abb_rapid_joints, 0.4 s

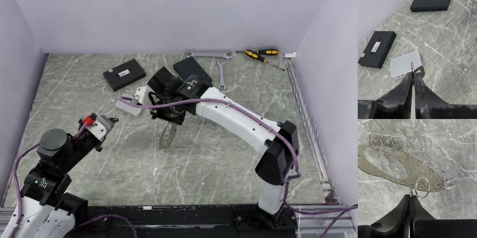R joints 52 106 104 -63 4 -28, 278 4 195, 31 30 -90, 94 -23 25, 1. L joints -20 26 32 -13 15 22, 229 184 259, 81 -58 -12, -58 -74 -35, 3. Camera -177 10 952, 51 -3 -86, -1 -100 3
T_ROB_R: MoveAbsJ [51.6,105.5,103.5,-62.7,3.6,-27.9], vmax, fine, tool0;
T_ROB_R: g_MoveTo 1.4;
T_ROB_L: MoveAbsJ [-20.4,26.4,31.7,-13.0,14.9,22.1], vmax, fine, tool0;
T_ROB_L: g_MoveTo 3.1;

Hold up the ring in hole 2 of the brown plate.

T_ROB_R: MoveAbsJ [52.1,109.9,112.0,-65.6,2.2,-14.2], vmax, fine, tool0;
T_ROB_R: g_MoveTo 0.0;
T_ROB_L: g_MoveTo 0.0;
